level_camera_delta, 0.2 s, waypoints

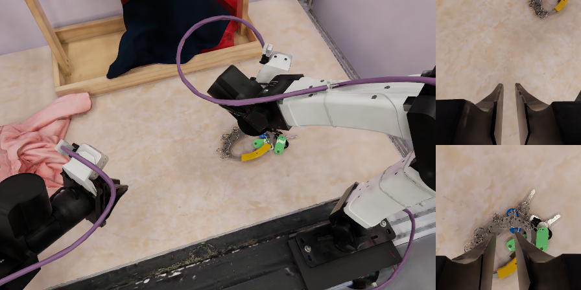R 93 628 465, 22 63 75, 95 5 -32, 24. L -195 594 272, 52 37 77, 83 1 -56, 16. Camera 724, -1 85 52, 100 1 0

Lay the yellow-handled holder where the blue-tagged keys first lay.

R516475489499503494501 L500500500500500500499
